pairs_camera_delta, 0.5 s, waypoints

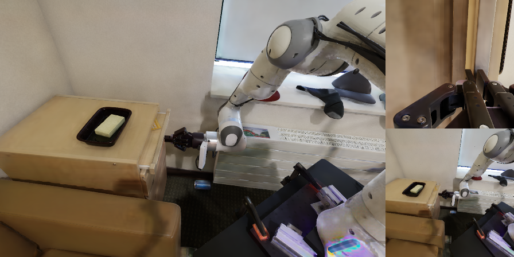R -115 47 838, -100 -5 1, 3 -77 -64, 12. Camera 525, 6 -76 -65

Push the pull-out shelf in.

position x=-34 y=-11 z=-3 rotation rx=+0.1 ry=+0.0 rz=+1.8 grip=-1
